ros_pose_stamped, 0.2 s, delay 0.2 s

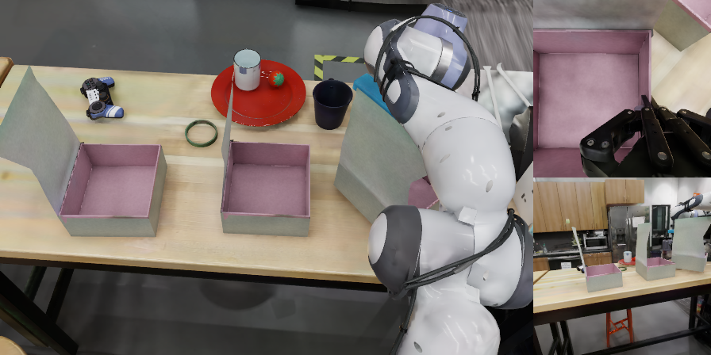R 587 -271 90, -10 35 -93, 95 32 2, 5. Camera 5 175 941, 55 -19 -81, -32 -95 0
pose: {position: {x: 0.5868, y: -0.2710, z: 0.0899}, orientation: {x: -0.570, y: -0.800, z: -0.115, w: 0.146}}
gripper: {position: 0.0045}

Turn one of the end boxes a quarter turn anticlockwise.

pose: {position: {x: 0.5812, y: -0.2402, z: 0.0920}, orientation: {x: -0.405, y: -0.895, z: -0.078, w: 0.171}}
gripper: {position: 0.0000}
